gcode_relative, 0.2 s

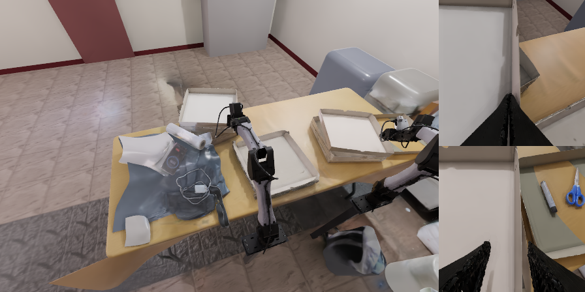R 274 -583 142, 59 -28 -76, -44 -90 -2, 51. L 625 234 189, 74 -28 -62, -35 -94 0, 3. Camera -122 567 950, 60 -18 -78, -30 -95 0

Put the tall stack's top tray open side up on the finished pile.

T1 G91 G1 X10.4 Y20.4 Z11.6 A-0.3 B-0.2 C1.7 S52.0
T2 G91 G1 X-14.4 Y-4.3 Z14.7 A-0.2 B-0.9 C-1.7 S0.0
